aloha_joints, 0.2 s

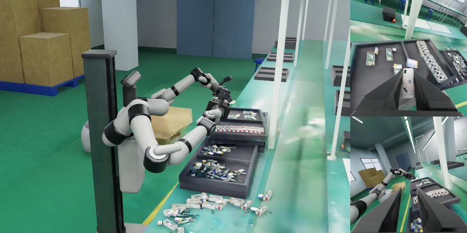R joints -46 51 -41 -132 89 8 -22, 434 100 348, 11 98 19, 95 -5 -31, 34. L joints 6 72 55 -98 43 63 -73, 485 507 220, 71 -47 -52, -38 -88 27, 23. Torso joints 360. Base. Camera 432 -1569 875, -12 93 -34, 99 12 0
[0.106, 1.250, 0.967, -1.713, 0.757, 1.108, -1.280, 0.25, -0.804, 0.882, -0.716, -2.304, 1.548, 0.148, -0.379, 0.38, 0.360, 0.000, 0.000, 0.000]

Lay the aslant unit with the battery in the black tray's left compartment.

[0.103, 1.279, 0.946, -1.695, 0.730, 1.100, -1.252, 0.14, -0.804, 0.882, -0.716, -2.304, 1.549, 0.146, -0.379, 0.38, 0.360, 0.000, 0.000, -0.001]
